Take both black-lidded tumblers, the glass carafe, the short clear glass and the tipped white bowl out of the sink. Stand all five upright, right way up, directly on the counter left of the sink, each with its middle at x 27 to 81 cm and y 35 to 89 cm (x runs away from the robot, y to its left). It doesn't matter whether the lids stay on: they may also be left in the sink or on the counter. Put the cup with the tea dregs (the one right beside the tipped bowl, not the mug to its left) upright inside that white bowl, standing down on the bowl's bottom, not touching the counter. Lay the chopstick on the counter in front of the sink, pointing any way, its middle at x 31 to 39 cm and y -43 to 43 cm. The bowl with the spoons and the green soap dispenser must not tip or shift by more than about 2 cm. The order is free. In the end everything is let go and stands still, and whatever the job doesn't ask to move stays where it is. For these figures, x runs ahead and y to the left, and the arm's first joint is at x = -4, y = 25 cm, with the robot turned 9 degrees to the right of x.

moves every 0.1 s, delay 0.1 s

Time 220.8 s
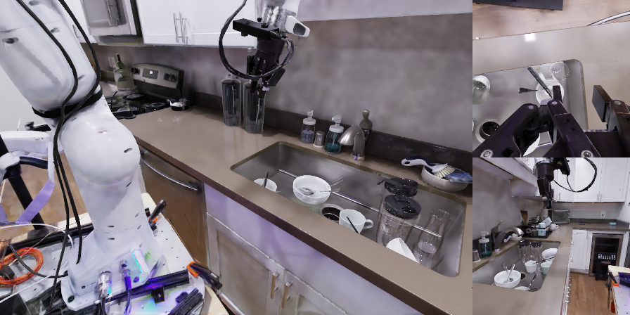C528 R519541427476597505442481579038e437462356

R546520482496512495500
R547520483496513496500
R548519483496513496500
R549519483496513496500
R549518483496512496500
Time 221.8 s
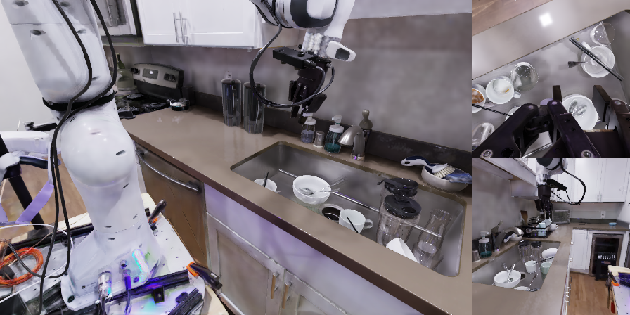C528 R549557414484599506466489593038e452465363

R551519483496513496500
R551519483495513496500
R551519483495513496500
R551519483495512496500
R551519483496512496500
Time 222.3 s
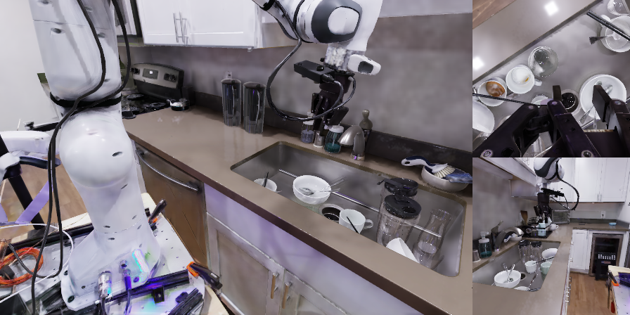C528 R563564408487599505478493597038e461468367

R552519482496512496500
R552519482496512496500
R552519483496512496500
R552519484496513496500
R552520484497513496500
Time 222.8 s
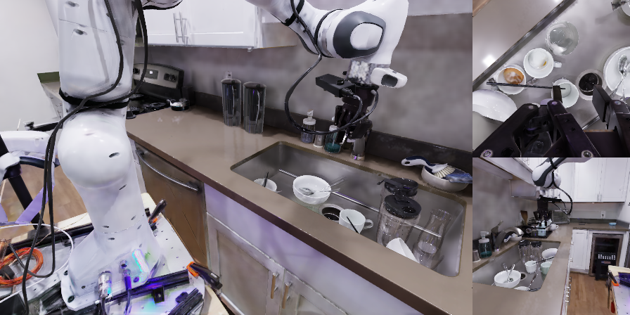C528 R579572401492600502492497600038e471474371

R552520485497513496500
R552520485498513496500
R552520486498513497500
R552520486499513497500
R552520487499513497500
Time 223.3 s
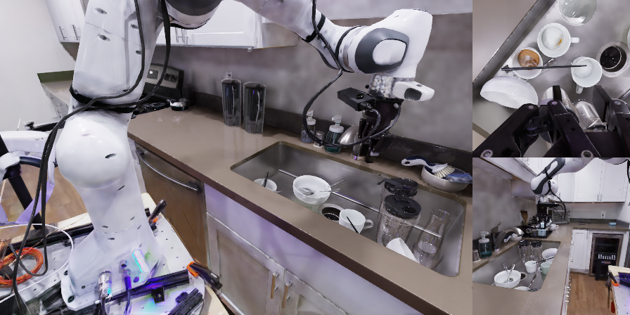C528 R596580393496600498507502600038e483483374

R552521487499513496500
R552521487499513496500
R550520488499512497500
R546518490499511497500
R540515492499509498500
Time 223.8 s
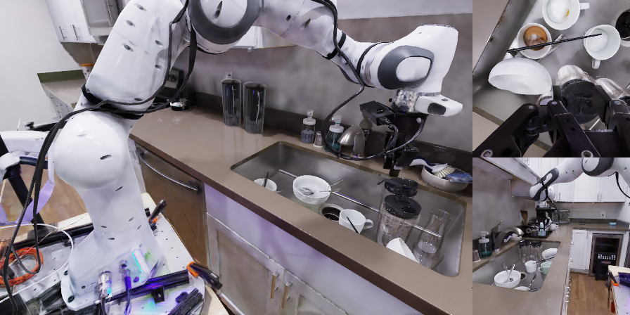C528 R610587387500600496520504598038e493493375

R532512494499508499500
R526509495500507500500
R521506496500506500500
R517504497501505500500
R514504498501505501500
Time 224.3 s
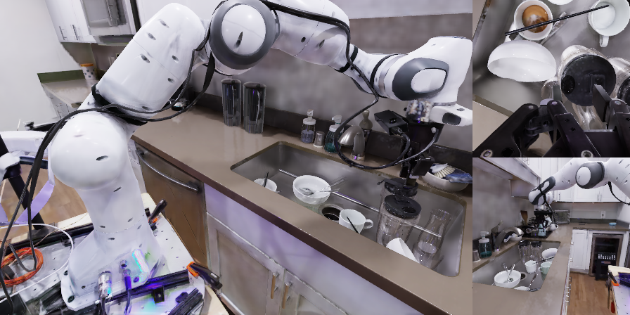C528 R620591384503600494527505596038e500503375

R512503498501505501500
R511503498501505501500
R510503498501504501500
R508503499501503501500
R506502499501503501500
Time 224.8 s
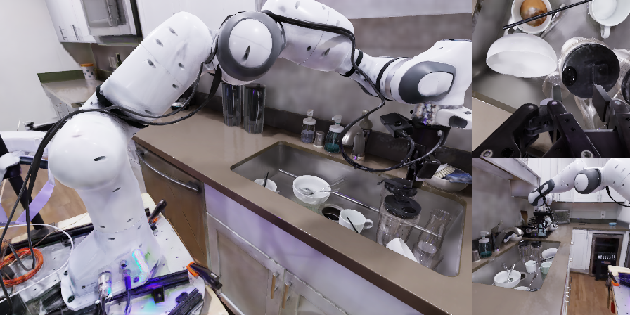C528 R624593383503600494531505595038e503508374

R504501500501503501500
R502500500501503501500
hold
hold
hold
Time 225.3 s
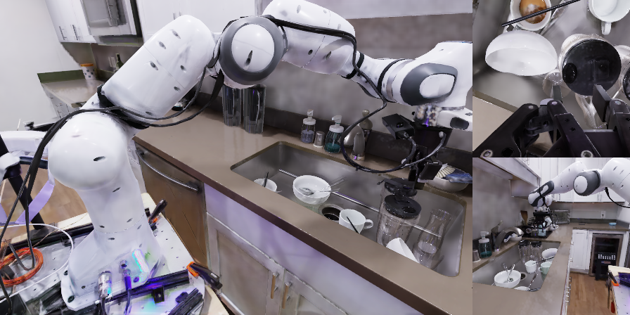C528 R625593383503600494532505595038e504510374

hold
hold
hold
hold
hold
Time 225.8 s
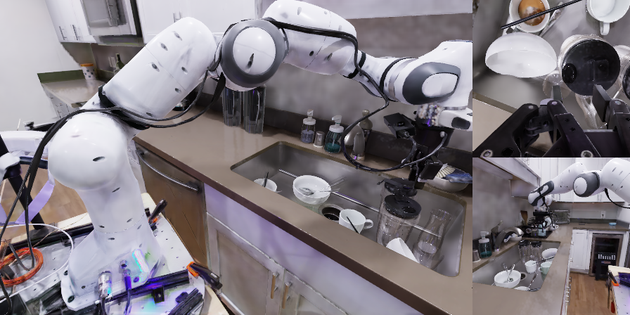C528 R625593383502600495533504594038e505511374

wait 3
R501507500
R502515500
R505529499
R507537499
R509533500
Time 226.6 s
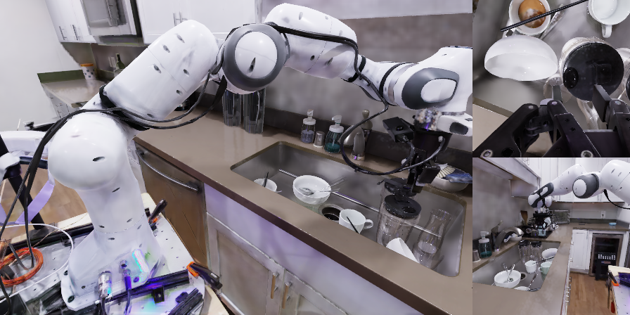C528 R624599383500600494533505594038e506513374

R511531501
R511526502
R510522502501499497500
R510519502501499497500
R509515502501499497500
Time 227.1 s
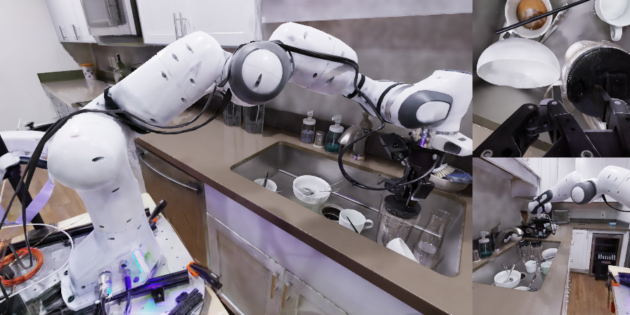C528 R625609382499600494533506594038e508519374

R509513503501499497500
R509511503501499497500
R508511503501499497500
R508511503502499497500
R508511503502500497500
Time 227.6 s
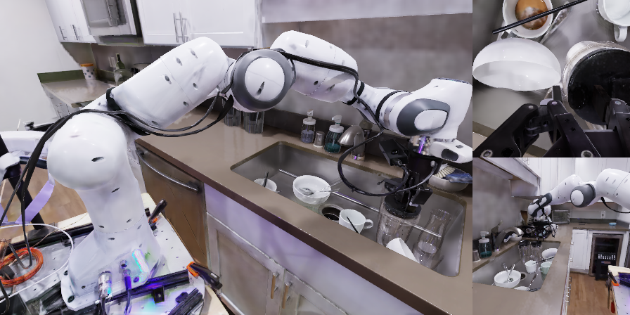C528 R625613382499600493533507594038e508522374

R508508503502500497500
R508505503501499496500
R507503503501499496500
R507502503501499497500
R505502503
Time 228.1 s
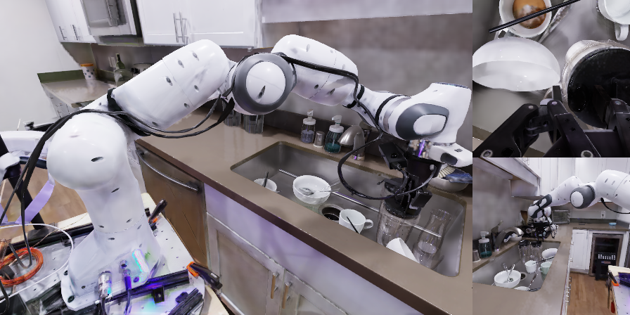C528 R626615382500600494533506594038e509523374

R505502503
R504501502
R503501500
hold
hold
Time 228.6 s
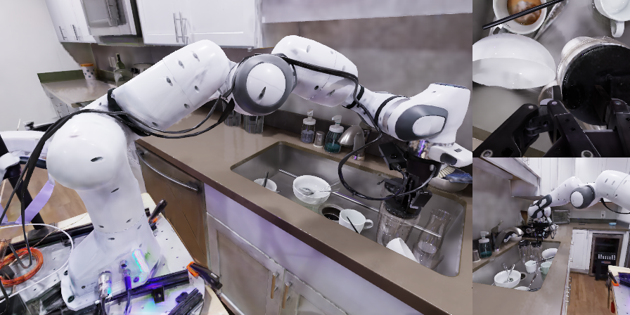C528 R627615383502600495533504594038e509524374

hold
hold
hold
hold
hold
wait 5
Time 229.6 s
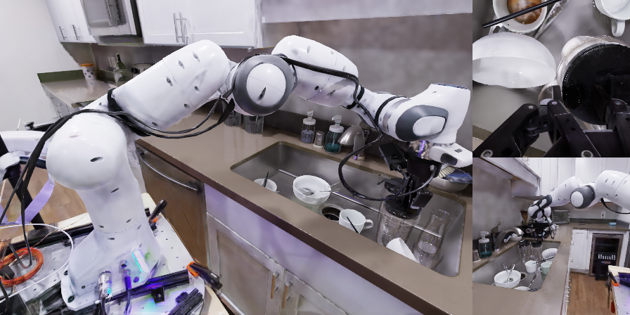C528 R627615383502600494533505594038e509524374

hold
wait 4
R498500500500500500462
R498500500500500500462
R498501500500500500465
R498501501500500500476
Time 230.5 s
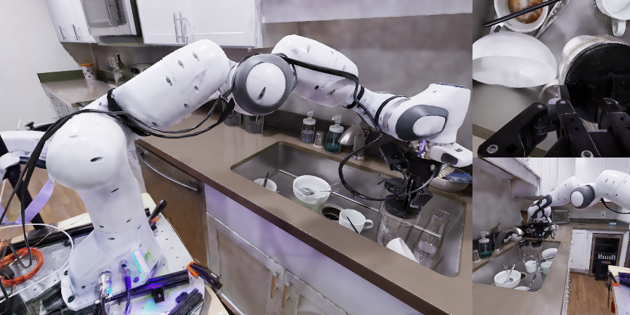C528 R627615382502600494533505594024e509523373

R499501501500500500477
R499501501500500500477
R499501501500500500477
hold
hold
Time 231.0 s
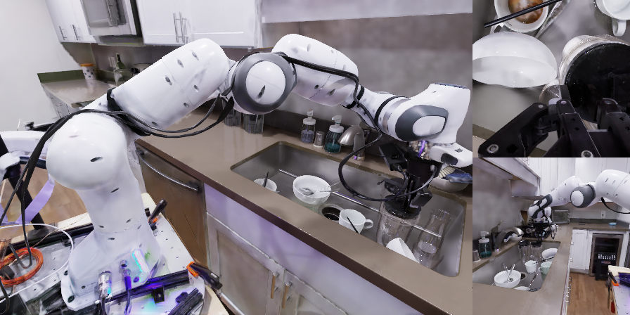C528 R627615382502600494533504594024e509523374

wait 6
R499493500
R499485500
R498469498
R498453497
R497431495
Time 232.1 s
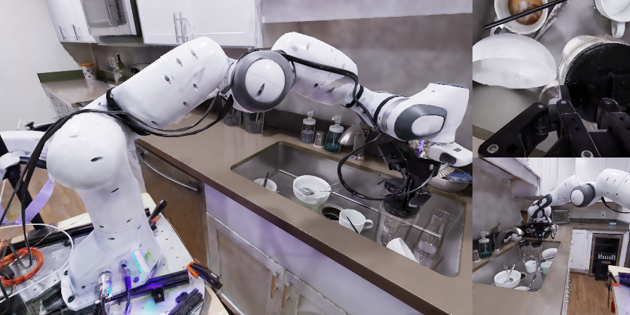C528 R627614383502600494532504595024e508521374

R493414494
R492428494
R481429499500497501490
R470431503500495502490
R454433511499491502490
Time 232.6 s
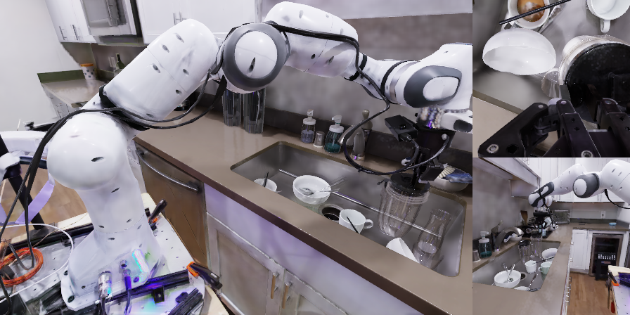C528 R625591383504600495530504595024e503508373

R441432517499488502490
R450448512500491502490
R453457510501492501490
R458464506501493500490
R460468507500492499490
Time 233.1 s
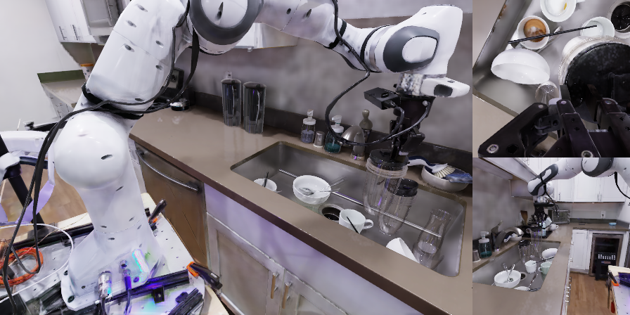C528 R610576390501600495519505598024e491491375

R460467510500491498490
R460467514501491498490
R460467516502490497490
R460469517502490497490
R461471517502490497490
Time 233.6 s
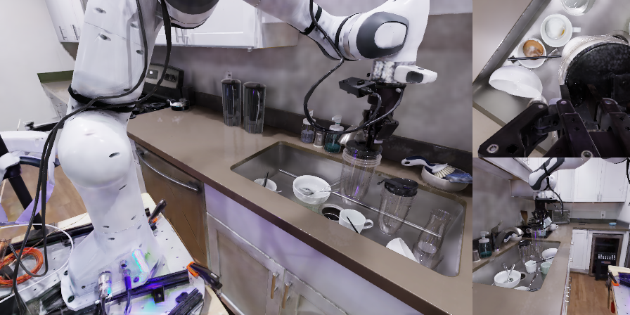C528 R592570397500600494504506600024e478479374

R461473518502490497490
R462475519502490497490
R463477519502489497490
R464478519502489496490
R466479519502490496490
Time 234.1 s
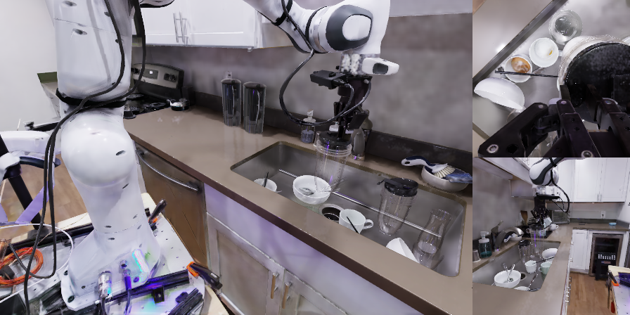C528 R577567406499600495491505599024e467471372

R466479520502490496490
R467479520502490497490
R468479520502490497490
R469479520502490496490
R470479521502490496490
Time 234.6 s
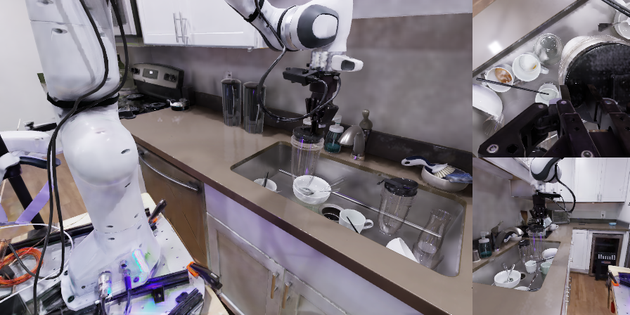C528 R560566415499600495476505597024e457467368

R470479521502490496490
R470479521503490496490
R471479522503490496490
R472478522503491497490
R472478522503491497490
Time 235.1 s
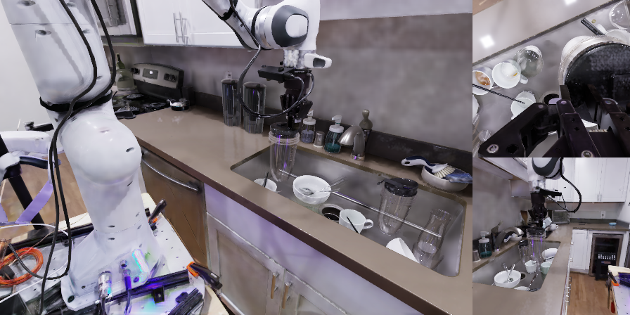C528 R544565425500600495461505592024e448464365

R473478523503491497490
R473478523503490497490
R473478524503490497490
R473478524503490497490
R473478525503491497490
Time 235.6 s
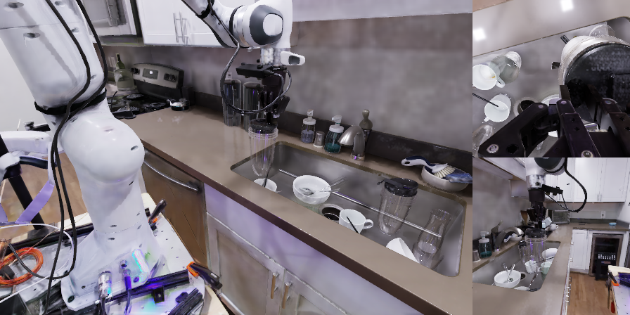C528 R528564434500600495447504585024e442462362

R473478525503491497490
R473478526504491497490
R473478526504491498490
R473479528504491498490
R472479529504491498490
